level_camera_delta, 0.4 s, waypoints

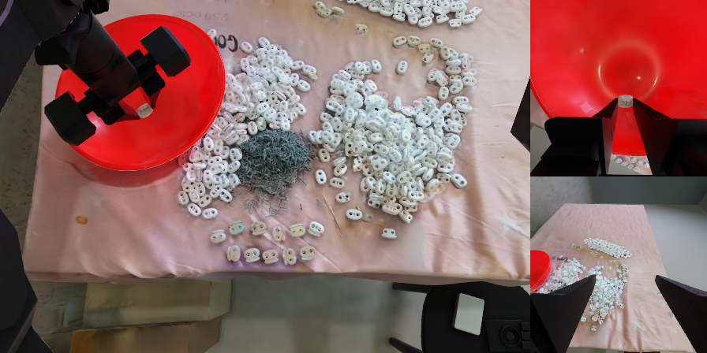R 244 269 163, 0 63 78, 100 0 0, 86. L -215 484 245, 0 100 1, 79 -1 62, 18. Camera 555, -7 96 28, 100 7 0

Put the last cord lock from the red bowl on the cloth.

R500500500500500500500 L535450419500594502486
